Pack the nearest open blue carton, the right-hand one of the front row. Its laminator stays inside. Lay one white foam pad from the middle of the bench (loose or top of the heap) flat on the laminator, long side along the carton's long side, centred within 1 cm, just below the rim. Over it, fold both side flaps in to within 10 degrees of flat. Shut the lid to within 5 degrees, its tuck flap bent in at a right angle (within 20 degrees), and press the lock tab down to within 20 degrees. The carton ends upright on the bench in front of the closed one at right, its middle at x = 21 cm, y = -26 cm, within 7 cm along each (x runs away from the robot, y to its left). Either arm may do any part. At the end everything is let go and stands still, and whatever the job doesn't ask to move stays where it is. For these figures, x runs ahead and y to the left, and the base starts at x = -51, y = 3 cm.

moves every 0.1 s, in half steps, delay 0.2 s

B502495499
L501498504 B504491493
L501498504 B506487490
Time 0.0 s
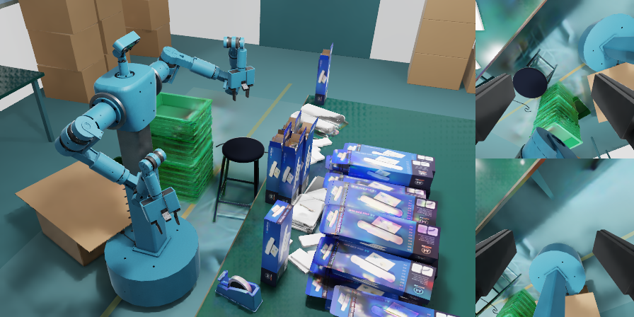C534 R429809568522597493415515449072e395799606 L504754761497600502413499451072e498737802 E500541

B508484489
B508483488
B509483487
B509483487
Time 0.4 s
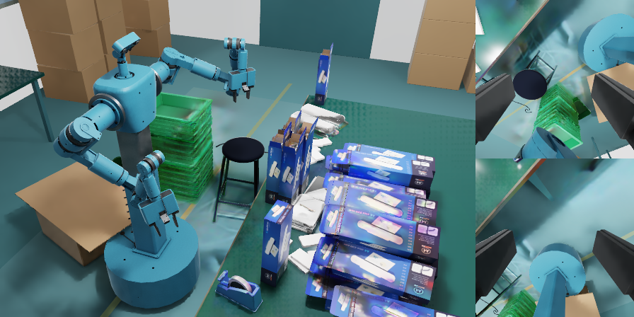C534 R428809564522597493414515450072e394799602 L505754756497600502412499452072e499737798 E500541

B509483486
B509483486
B508483486
B508483486
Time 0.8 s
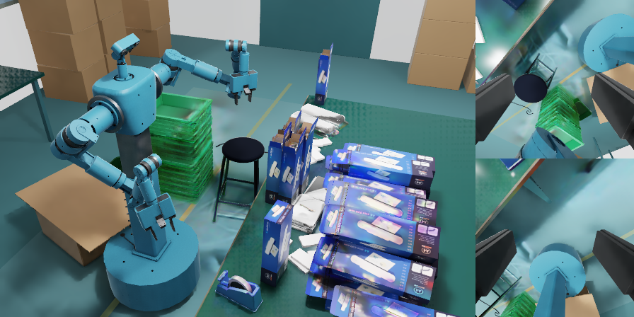C534 R426809558521597493413515452072e393799598 L507754749497600502411499454072e502737791 E500541

B508483486
B509483486
B509483486
B509483487
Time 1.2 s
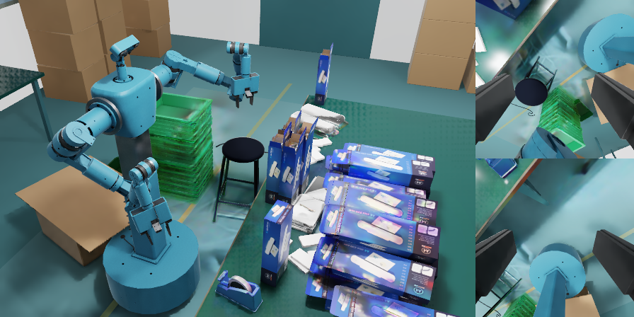C534 R422809551521597492412515455072e390799592 L509754739497600502410499456072e505737781 E500541

B508483487
B508483487
B508483486
B509483486
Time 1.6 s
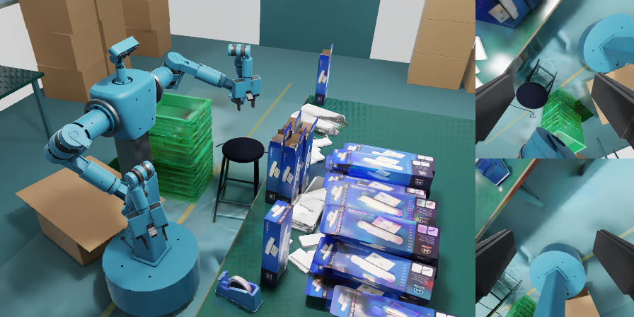C534 R419809545521597491411515457072e388799586 L511754731498600502409499459072e508737773 E500541

B509483486
B509483486
B509483486
B509483486
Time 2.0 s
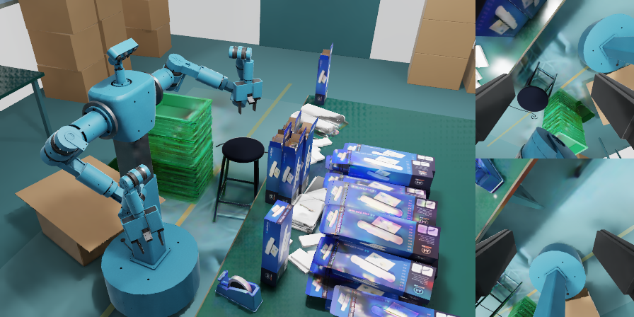C534 R416809539521597491410515459072e386799581 L512754722498600502408499461072e511737765 E500541

B508483486
B508483487
B508483487
B509483486
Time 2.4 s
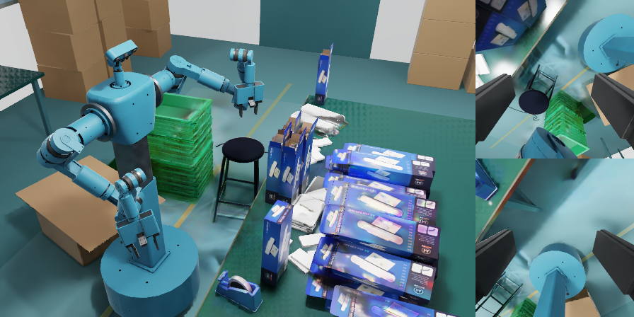C534 R412809533520597490409515462072e384799576 L513754714498600502407499463072e513737756 E500541

B509483486
B509483486
B509483486
B509484487
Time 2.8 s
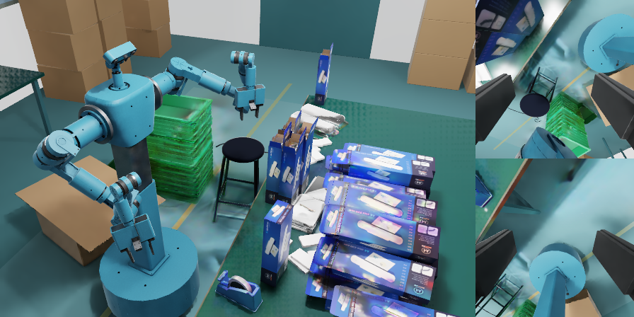C534 R409809527520597490408515464072e381799571 L514754705498600503406499466072e515737748 E500541

B509484486
B508484486
B508483486
B508483486
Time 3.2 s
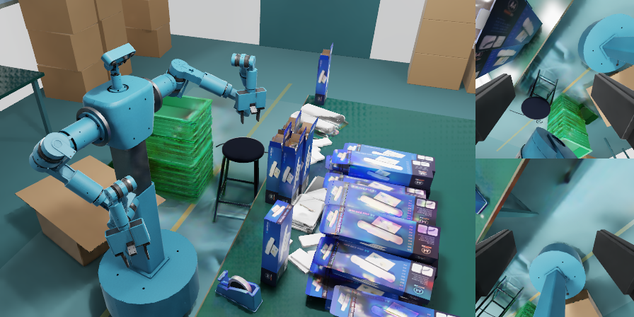C534 R405809521520597489407515467072e379799566 L515754697498600503405499468072e517737739 E500541

B509483487
B509483487
B509483487
B509483486
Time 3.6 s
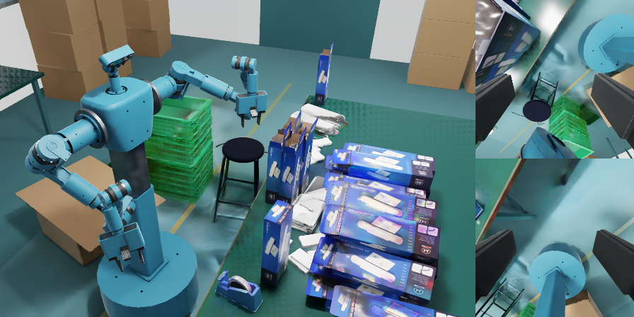C534 R401809516520597489406515469072e376799561 L516754688498600503404499471072e519737730 E500541

B509483486
B509483486
B509483486
B508483486
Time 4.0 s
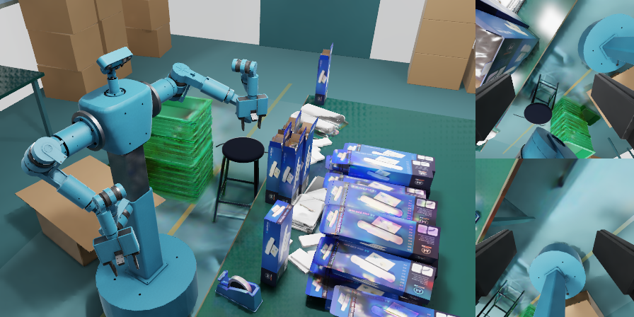C534 R397809511519597488406515471072e373799556 L516754681498600503404499473072e520737723 E500541

B508484486
B508484486
B509484487
B509483487
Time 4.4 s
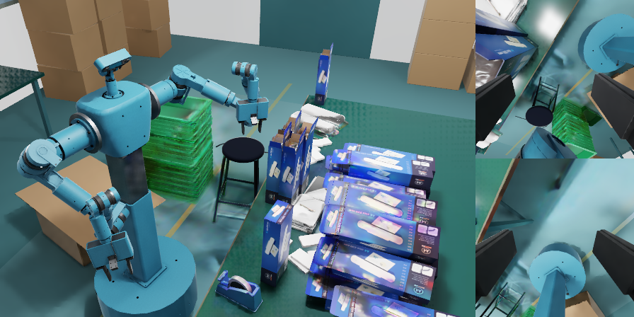C534 R393809505519597488405515474072e370799551 L516754671498600503403499476072e521737713 E500541

B509483487
B509483486
B509483486
B509483486
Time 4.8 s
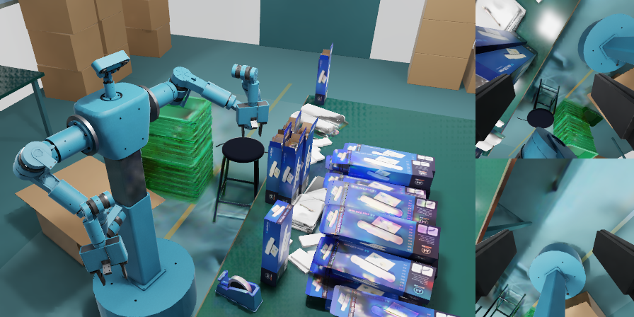C534 R388809499519597487404515476072e367799546 L516754662498600503402499478072e522737704 E500541

B509483486
B509483486
B509483486
B509483486
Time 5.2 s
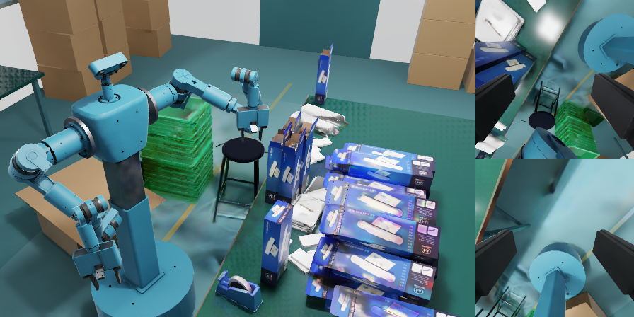C534 R385809495518597487404515478072e364799542 L516754655498600503402499480072e523737697 E500541

B508484486
B508484487
B508484487
B509483487
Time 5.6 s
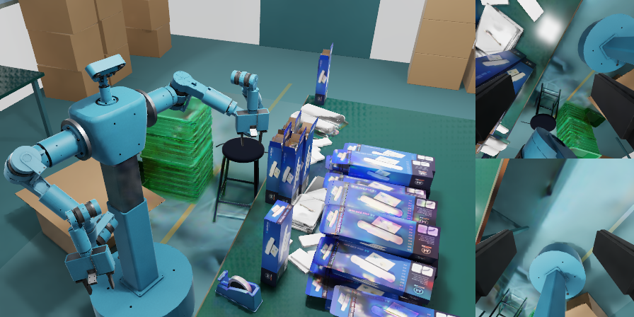C534 R379809489518597486403515481072e360799537 L515754645498600503401499483072e524737687 E500541

B509483486
B509483486
B509483486
B509483486
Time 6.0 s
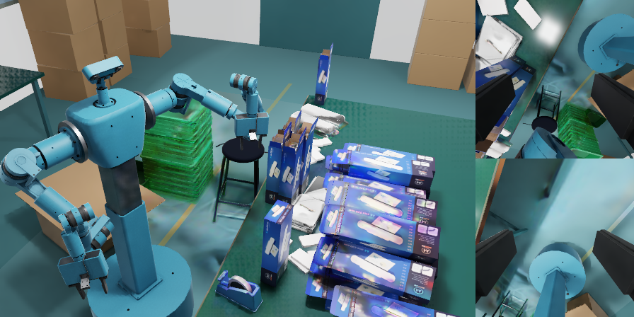C534 R375809484518597486403515484072e357799532 L515754637498600503401499486072e524737678 E500541

B509483486
B509484486
B509484487
B509484487
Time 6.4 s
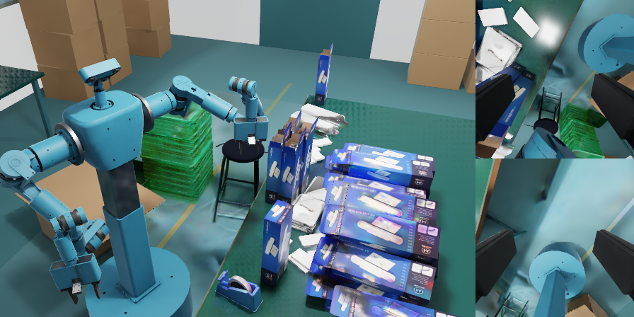C534 R370809479517597485402515486072e353799528 L514754628498600503401499488072e524737669 E500541

B509483486
B507488490
B504492494
hold
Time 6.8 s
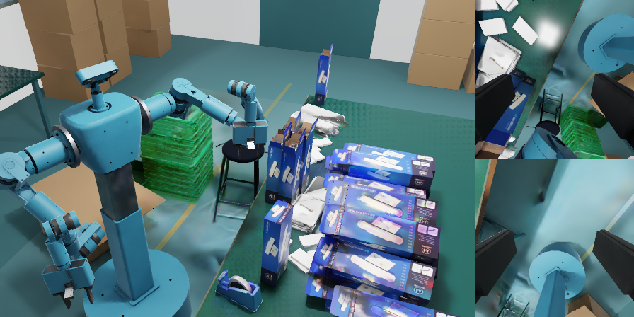C534 R365809474517597485402515489072e350799524 L513754620498600503400499491072e524737661 E500541

hold
hold
hold
hold
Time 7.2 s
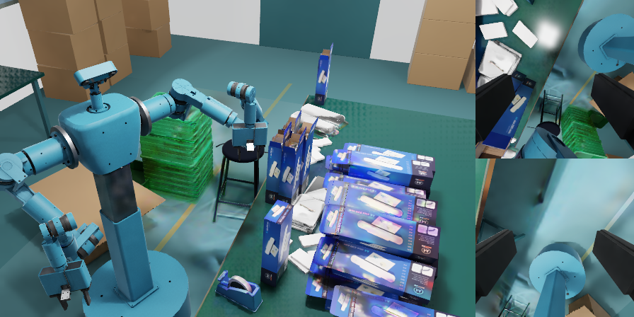C534 R363809473517597485402515490072e348799522 L512754617498600503400499492072e524737658 E503541

E707490
E707490
E662496
E592499
E525499
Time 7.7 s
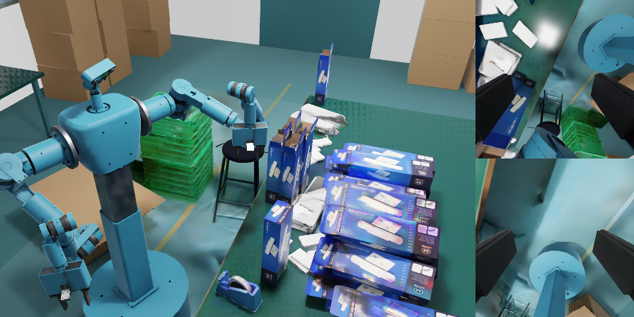C534 R363809473517597485402515490072e348799522 L512754617498600503400499492072e524737658 E525539

hold
hold
L504500510
L509498518500504500500
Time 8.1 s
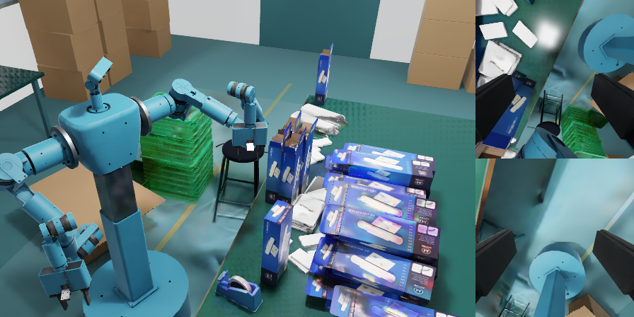C534 R363809473517597485402515490072e348799522 L512754617498600503400499492072e524737658 E541539

L519498537500508500500e520474569
L530496557498510500500e525466599
L543494582500512498500
L550492592500516500500
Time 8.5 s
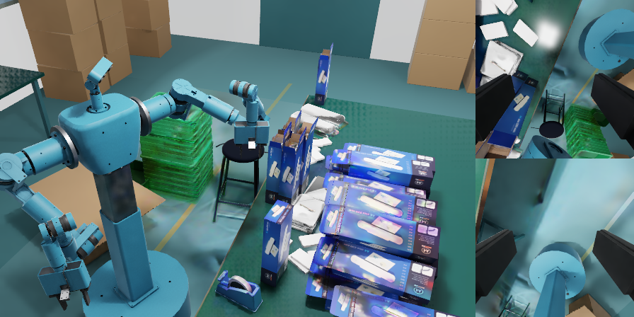C534 R363809473517597485402515490072e348799522 L515754623498600503400499497072e527735667 E541539

L552492596500516500500e505472626
L552492600498516500500e497464638
L554492608500516500500
L554492604500514500500
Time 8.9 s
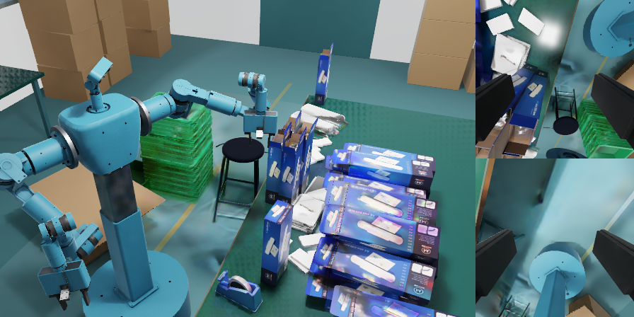C534 R363809473517597485402515490072e348799522 L526752642500600502401499511072e528730690 E541539

L554492602500516500500e472474611
L552492600500518500500e468466611
L552492604500514500500
L550494600500514500500
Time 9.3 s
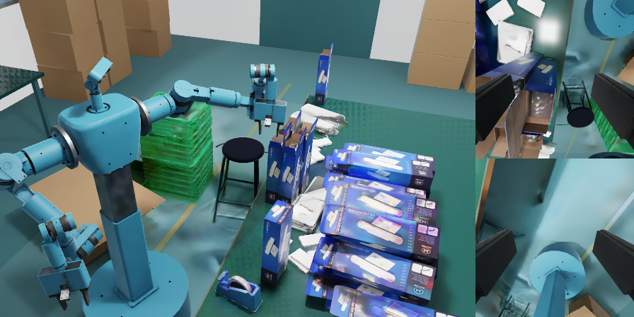C534 R363809473517597485402515490072e348799522 L538750664499600501403499526072e524726714 E541539

L541494583500512500500
L533496569500508500500
L522498545500506500500e481484533
L511498526e489484522
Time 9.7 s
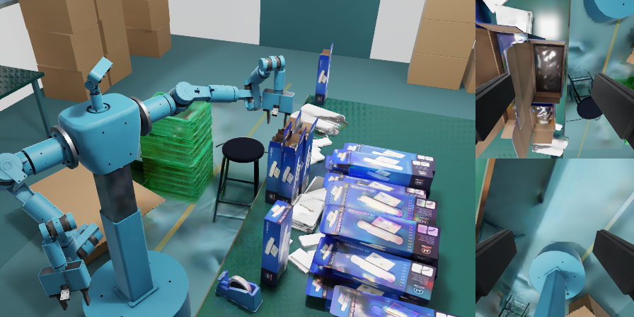C534 R363809473517597485402515490072e348799522 L547749684500600501407500536072e518722729 E541539

L504498514
hold
hold
hold
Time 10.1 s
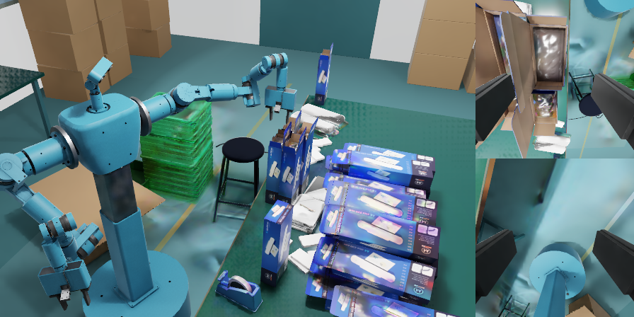C534 R363809473517597485402515490072e348799522 L550748689500600501407500538072e515720733 E541539

L496508502498502500495
L490518502498502500495
L480536507500500502485
L474548511502502502487
L472556511502502500481
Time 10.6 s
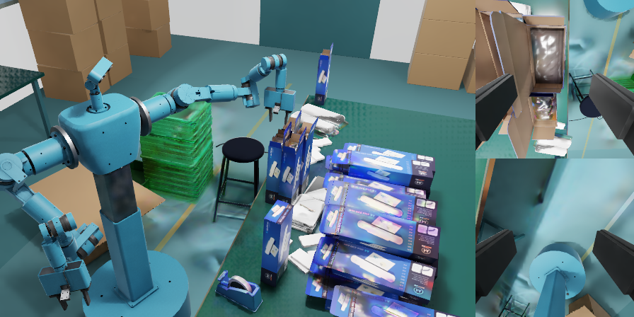C534 R363809473517597485402515490072e348799522 L549750689500600500408500539068e514721734 E541539

L474558509500500500485
L482556507500500502487
L488552502500500500491
L492550502500500500491
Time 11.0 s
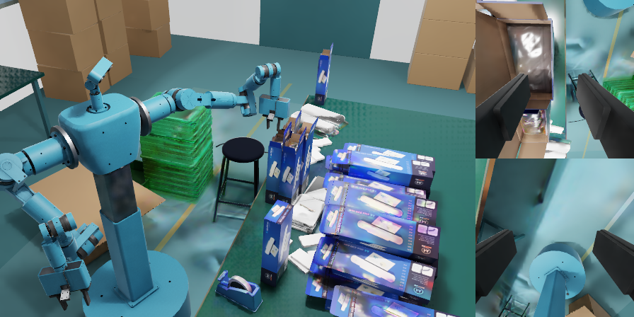C534 R363809473517597485402515490072e348799522 L544761692500600500408500540043e511735735 E541539

L498552500500500500493e482536509
L502542498500500500492e486522510
L500534500500500502494
L504528498500500502491
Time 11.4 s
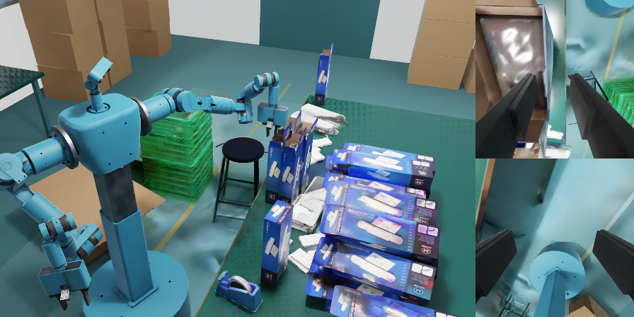C534 R363809473517597485402515490072e348799522 L542773692500600500408500539029e508746735 E541539

L508526498500500500493
L506518498500500500494
L502512498
L502506500500500500482
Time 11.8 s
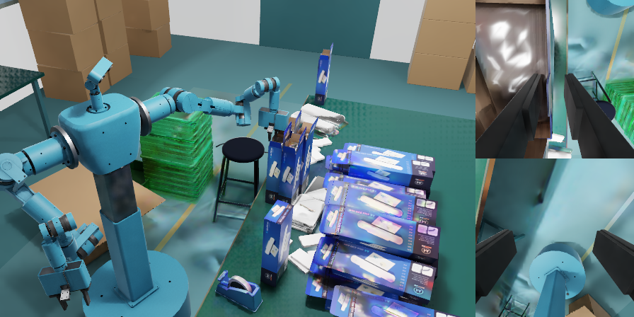C534 R363809473517597485402515490072e348799522 L544778692500600500408500539019e507749735 E541539

L500502500500500500483
hold
hold
hold
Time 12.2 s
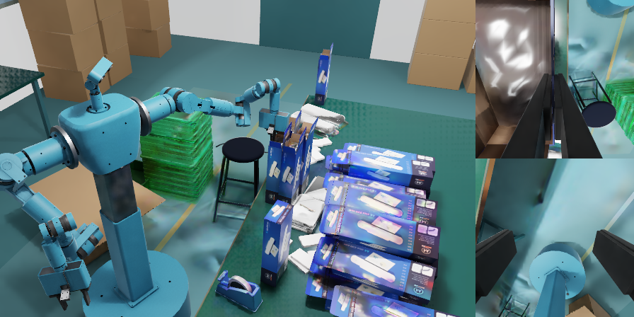C534 R363809473517597485402515490072e348799522 L544780691500600500408500539002e506750735 E541539

hold
L498498500
L496494498
L494488496
L490482494
L488480492
L490480492
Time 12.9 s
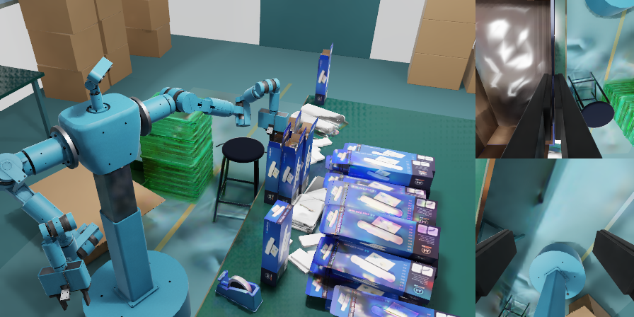C534 R363809473517597485402515490072e348799522 L542779691499600500408499539002e507749735 E541539

L492486496
L496490498
L498494500
hold
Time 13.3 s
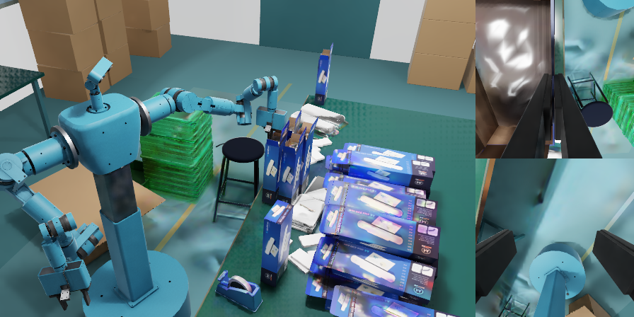C534 R363809473517597485402515490072e348799522 L540776689499600500408499540002e508747735 E541539

hold
hold
Le495476518
Le489452536
Le487444538
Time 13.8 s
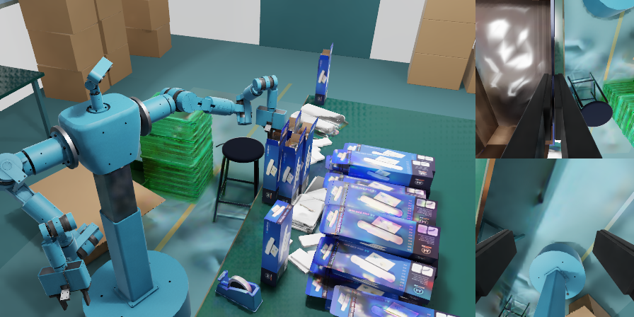C534 R363809473517597485402515490072e348799522 L540775689499600500408499540002e507746736 E541539

Le487436536
Le485428537
L500500494e483418535
L500500492e483410529
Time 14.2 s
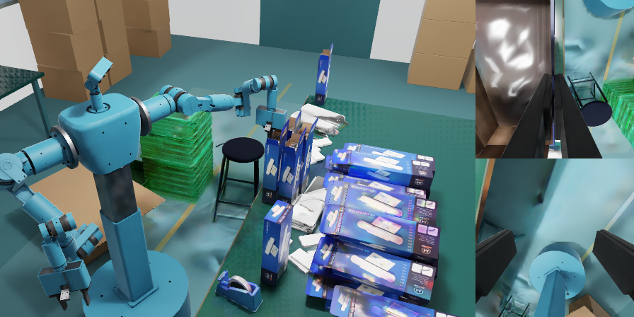C534 R363809473517597485402515490072e348799522 L540775690499600500408499539002e505738742 E541539

L502500488e491428516
L501500480
L501500478
L501498478e498454502
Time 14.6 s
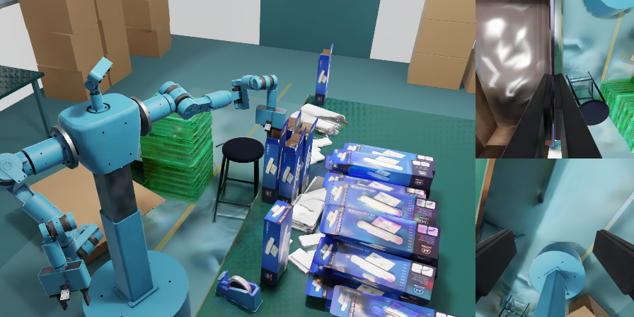C534 R363809473517597485402515490072e348799522 L540775693499600501407498537002e502730747 E541539

L501498478e498456504
L499500476498506500499
L499498472498506500499
L499500484
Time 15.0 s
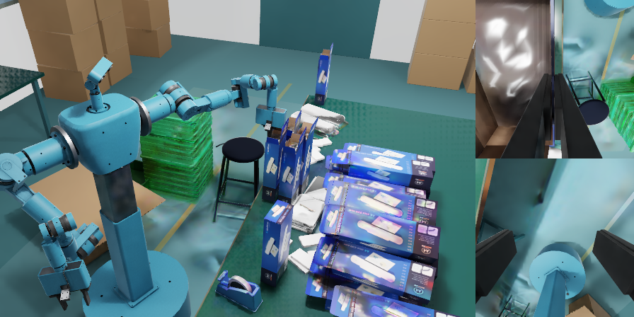C534 R363809473517597485402515490072e348799522 L540775693499600501407499537002e502728748 E541539

L500502490
L498502494
L498502496
hold
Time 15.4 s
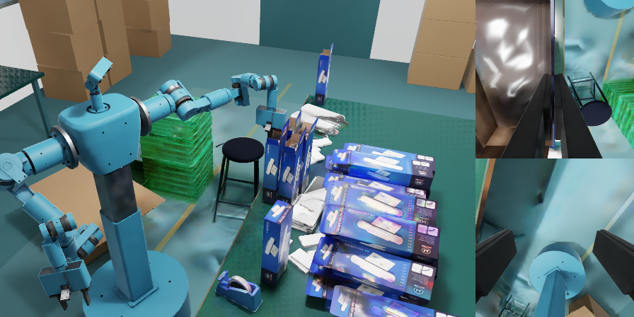C534 R363809473517597485402515490072e348799522 L540775690499600500408499539002e502725748 E541539

hold
hold
hold
L496500492
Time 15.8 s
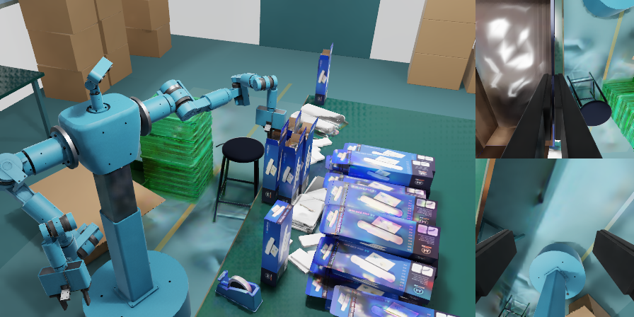C534 R363809473517597485402515490072e348799522 L540775690499600501408499539002e502724747 E541539

L492498486
L485498471
L478498455
L470494439
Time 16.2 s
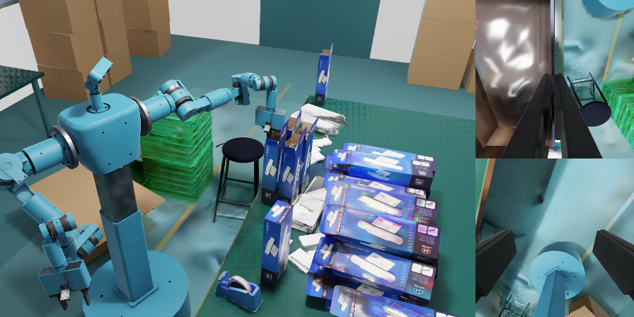C534 R363809473517597485402515490072e348799522 L539775687499600500408499539002e503722746 E541539

L463494427
L463496421
L465496419
L467496411502504500499
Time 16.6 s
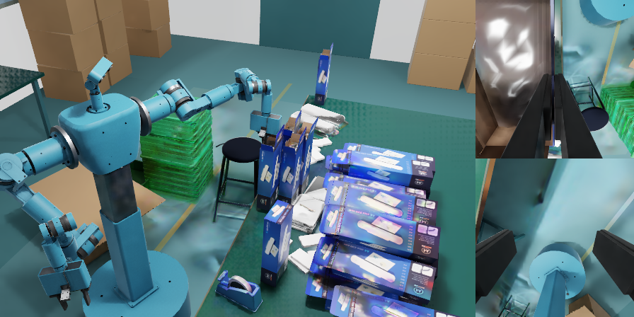C534 R363809473517597485402515490072e348799522 L532774673499600500408499539002e508713740 E541539

L467496405e535442421
L468498395502504500499e537446403
L470504385502506500499
L472500381502506500499
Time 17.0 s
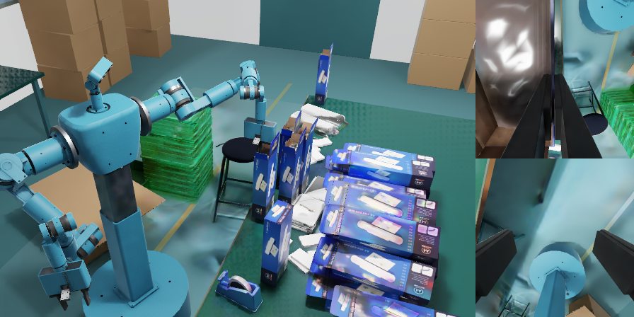C534 R363809473517597485402515490072e348799522 L525772655499600500408500540002e514700728 E541539

L474500381500506500499
L474502381
L474502381502504500499
L472500381502506500499e500484372
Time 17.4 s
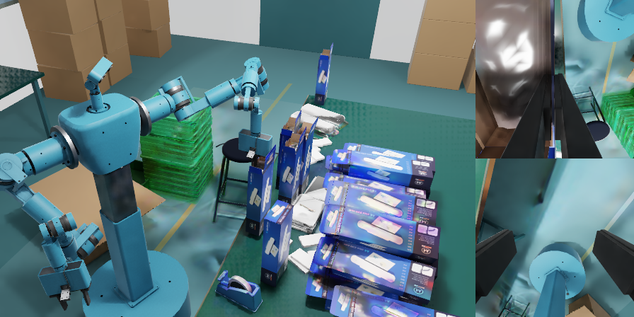C534 R363809473517597485402515490072e348799522 L518773626499600500410499543002e519686699 E541539

L470502379502506498499e492492372
L472504381500506500499
L472502385
L473506403
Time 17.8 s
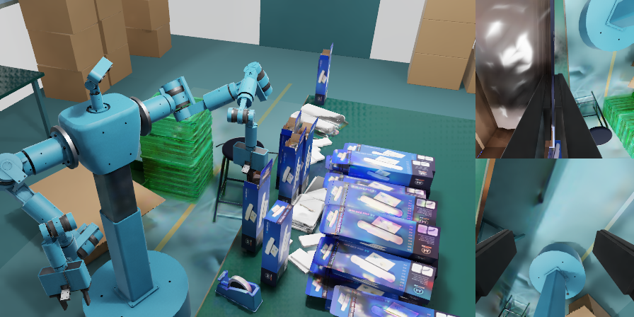C534 R363809473517597485402515490072e348799522 L513773600499600501411499546002e518681672 E541539

L473508415
L478512437
L480514453
L487516470
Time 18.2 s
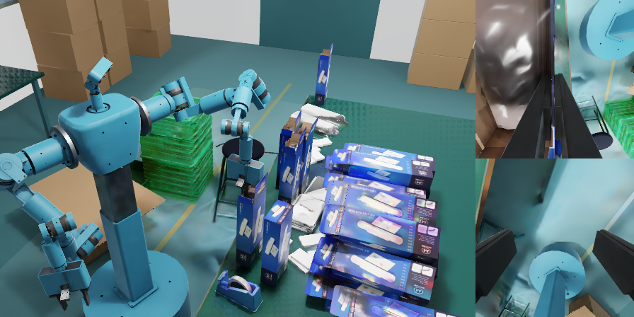C534 R363809473517597485402515490072e348799522 L507774579499600500412499547002e513681652 E541539

L493520484
L496522492
L498522496
L498516498
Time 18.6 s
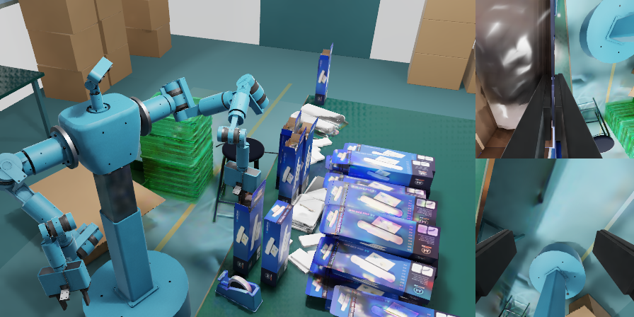C534 R363809473517597485402515490072e348799522 L505778574499600501412499548002e511683645 E541539

L500510500
L500504500500502500525
L500502500500502500525
L500502500500500500515
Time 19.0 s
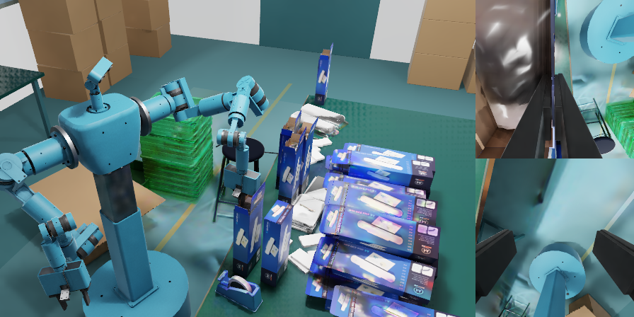C534 R363809473517597485402515490072e348799522 L505780573499600500412499548006e512684644 E541539

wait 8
L500492500
L498484502
L498470502
L498456500
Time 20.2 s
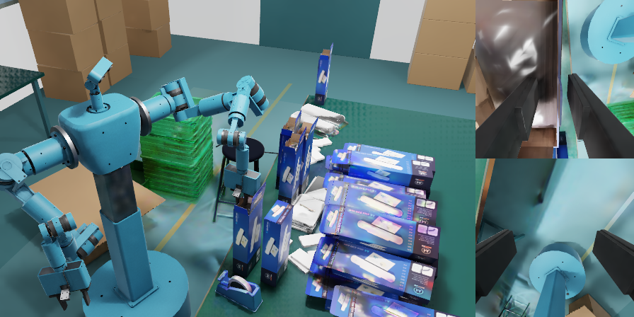C534 R363809473517597485402515490072e348799522 L505779573499600500412499548026e511684644 E541539

L502464504
L506474510
L517486523
L527496533
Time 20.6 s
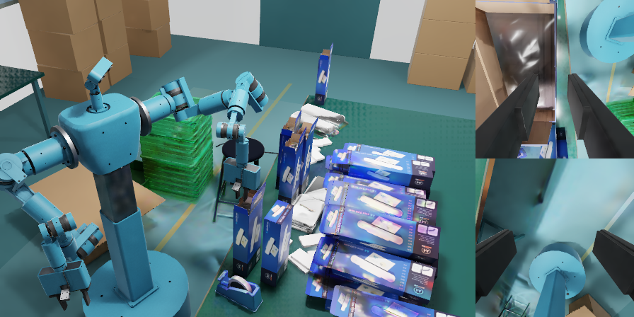C534 R363809473517597485402515490072e348799522 L505772574499600500412499548026e511681646 E541539

L531502539
L534502541
L525502529
L515500517
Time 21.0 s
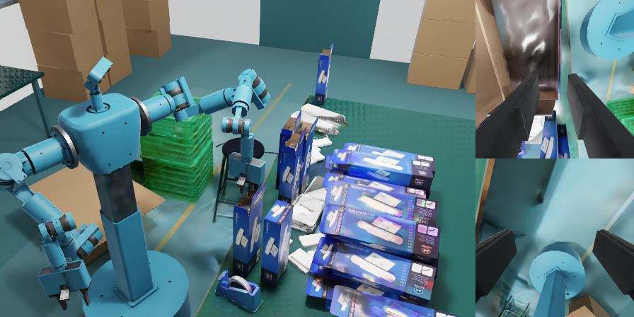C534 R363809473517597485402515490072e348799522 L509771579499600500412499548026e513680652 E541539

L506494502
L502488490
L501472474
L501458460
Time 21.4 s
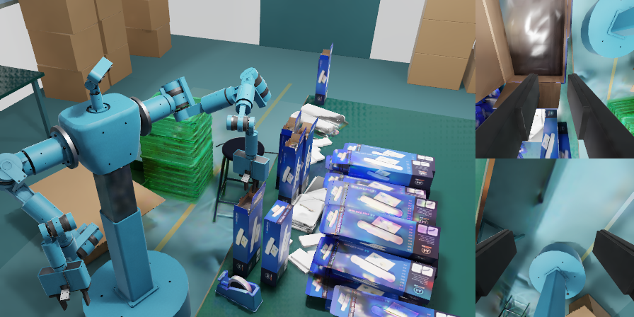C534 R363809473517597485402515490072e348799522 L513770584499600500412499548026e515681657 E541539

L500444450
L500432444
L502436452500500500505
L503444464500500500505
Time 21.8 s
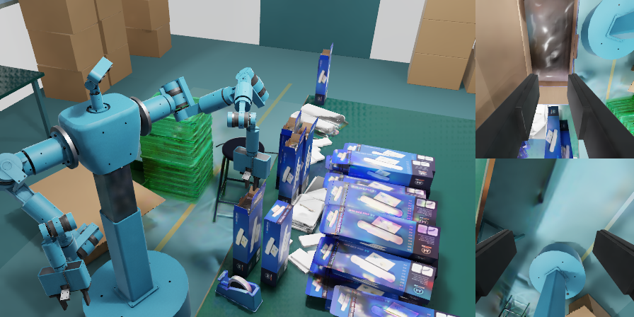C534 R363809473517597485402515490072e348799522 L514762577499600500412499547026e511678650 E541539

L503462478
L502478486
L500492494
hold
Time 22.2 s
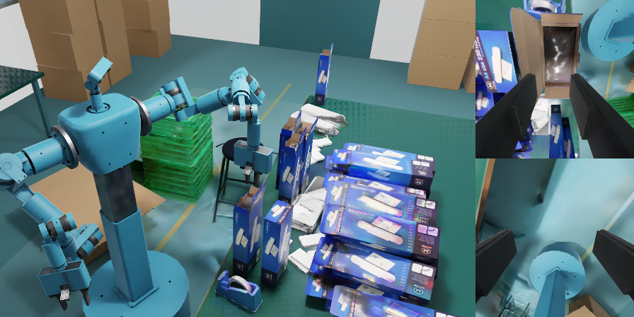C534 R363809473517597485402515490072e348799522 L515750568499600500412499547030e505674642 E541539

hold
hold
L506500498502500502500
L514500494502500504500
L526502487504500508495
